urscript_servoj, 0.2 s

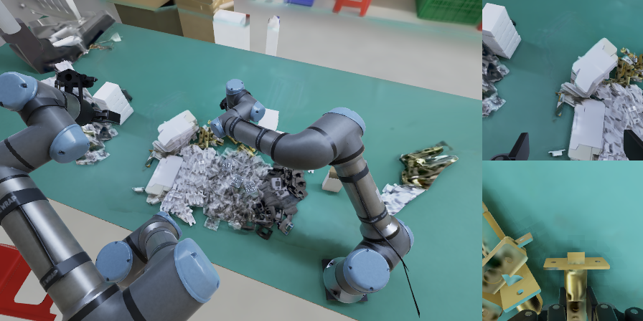R joints -48 -139 -68 -64 90 13, 659 39 20, 0 0 -100, 49 -87 0, 21. L joints -45 -53 -110 -86 69 42, 376 428 439, 49 -2 -87, -3 -100 1, 88. Camera -142 -27 1057, 53 3 -85, 3 -100 -2
servoj([-0.8339, -2.4231, -1.1819, -1.1148, 1.5716, 0.2259]) # right
rq_move(193) # right
servoj([-0.7903, -0.9222, -1.9170, -1.5053, 1.2036, 0.7268]) # left
rq_move(0) # left

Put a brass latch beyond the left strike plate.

servoj([-0.8339, -2.4039, -1.1687, -1.1478, 1.5716, 0.2259]) # right
rq_move(255) # right
